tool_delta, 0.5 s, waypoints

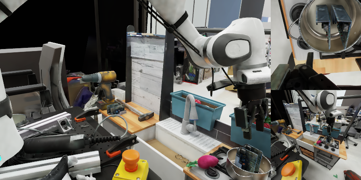R 370 319 531, 15 97 -16, 83 -4 55, 72. Camera 512, 0 31 95, 100 0 0

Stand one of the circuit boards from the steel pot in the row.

R502490570499500495447
